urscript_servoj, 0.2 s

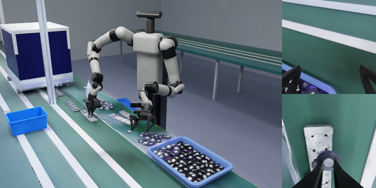R joints -25 67 -63 -119 9 58 -17, 358 -271 56, 14 -9 -99, 90 -41 17, 16. L joints 3 17 3 -120 3 66 -3, 590 282 185, 73 13 -67, -2 -98 -20, 89. Torso joints 680. Base. Camera 1628 960 825, -79 -51 -34, -54 84 0
servoj([-0.4353, 1.1743, -1.0968, -2.0782, 0.1638, 1.0088, -0.2926]) # right
rq_move(210) # right
servoj([0.0537, 0.3018, 0.0551, -2.1012, 0.0451, 1.1504, -0.0460]) # left
rq_move(2) # left
set_torso([0.680])
set_base([0.000, 0.000, 0.0000])

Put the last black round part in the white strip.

servoj([-0.4422, 1.1422, -1.0906, -2.0534, 0.1509, 1.0137, -0.3038]) # right
rq_move(253) # right
set_base([0.000, 0.000, 0.0005])
